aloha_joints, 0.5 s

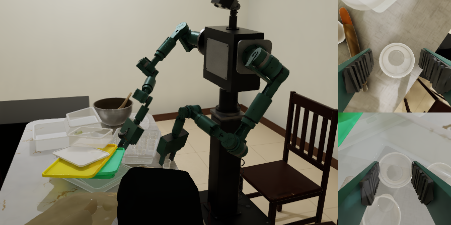R joints -37 98 24 -41 14 62 67, 548 -35 49, 56 4 -83, 8 -100 0, 41. L joints 53 74 -29 -95 -36 78 -12, 357 142 45, 15 -33 -93, -91 -42 0, 62. Camera 902 1676 888, -32 -88 -34, -94 34 0
[0.926, 1.300, -0.500, -1.662, -0.626, 1.361, -0.212, 0.77, -0.640, 1.715, 0.416, -0.712, 0.245, 1.080, 1.168, 0.52]

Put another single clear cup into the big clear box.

[0.934, 1.297, -0.498, -1.655, -0.623, 1.342, -0.206, 0.49, -0.643, 1.719, 0.417, -0.700, 0.240, 1.070, 1.168, 0.70]
